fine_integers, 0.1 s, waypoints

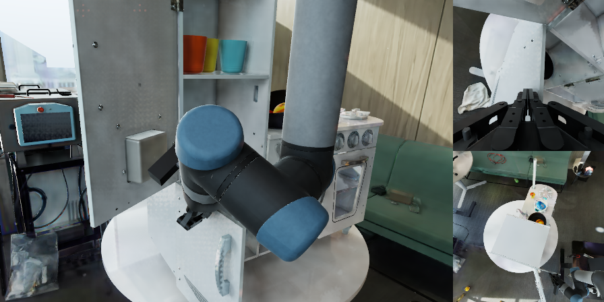R 536 65 359, 49 -53 -69, -12 -82 55, 1. Camera 175 471 638, 59 -76 -28, -78 -62 3
53573,6529,35948,24460,496,6863,139

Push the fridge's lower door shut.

53702,1531,35448,24389,1037,7125,5
